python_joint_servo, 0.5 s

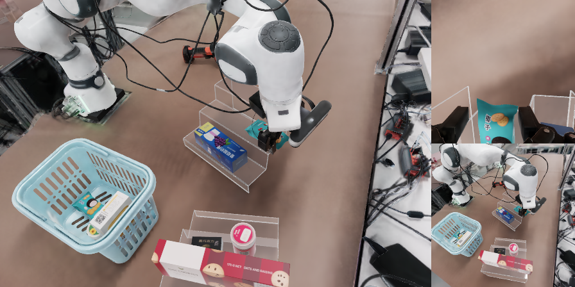R joints -6 51 -5 -64 18 112 7, 752 -59 120, -2 23 -97, -38 -90 -20, 63. Camera 883 -598 734, -36 57 -74, 90 41 -12
arm.servo_j([-0.099, 0.895, -0.090, -1.121, 0.316, 1.946, 0.117])
arm.gripper.move(0.063)

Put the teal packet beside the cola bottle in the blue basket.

arm.servo_j([-0.092, 0.896, -0.096, -1.125, 0.317, 1.962, 0.111])
